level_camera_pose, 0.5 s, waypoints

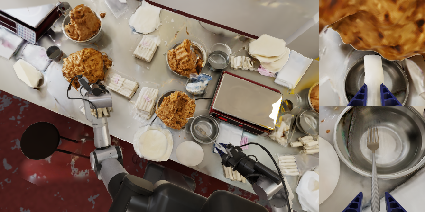R 326 918 -21, -47 70 53, 75 -1 66, 29. L -391 950 313, -41 76 50, 77 0 64, 17. Camera 992, 0 98 22, 100 0 0
R582729245453570553575499566029 L402738328459576550577500564017

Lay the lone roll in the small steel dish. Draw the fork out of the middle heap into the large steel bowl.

R582729245453570553575499566030 L402739329459576550577500563035
